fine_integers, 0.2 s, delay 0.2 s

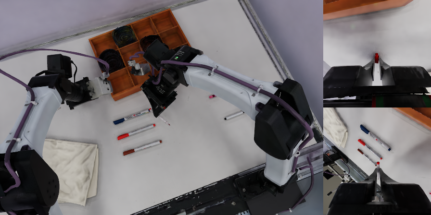R 325 -37 84, -8 52 -85, 44 -75 -50, 8. L 482 203 16, 17 -20 -97, -98 2 -18, 13. Camera 152 4 755, 26 -9 -96, -34 -94 0
32543,-3727,8411,-25116,-6138,-657,815,48177,20282,1638,21525,-22310,4081,1251

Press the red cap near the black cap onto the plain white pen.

32545,-3727,8413,-25116,-6138,-658,0,45780,21147,6796,21713,-21464,4284,0
